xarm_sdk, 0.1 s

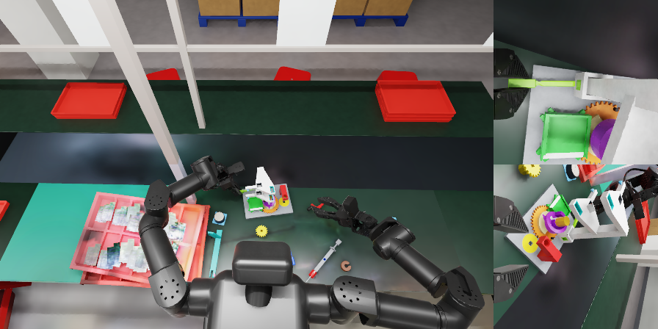R 420 -263 183, 55 65 -53, 76 -64 0, 43. L 544 101 49, 8 -34 -94, -97 -25 1, 12. Camera -89 12 1319, 53 3 -85, 3 -100 -2
right.set_servo_cartesian([420.3, -263.4, 183.3, -180.0, -58.1, 49.9])
right.set_gripper_position(337)
left.set_servo_cartesian([544.5, 101.3, 49.5, 179.3, -20.7, -75.0])
left.set_gripper_position(94)

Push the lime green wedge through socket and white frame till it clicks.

right.set_servo_cartesian([420.1, -263.5, 183.3, -179.9, -58.1, 49.7])
right.set_gripper_position(344)
left.set_servo_cartesian([550.7, 101.8, 46.1, 179.8, -20.8, -80.5])
left.set_gripper_position(0)
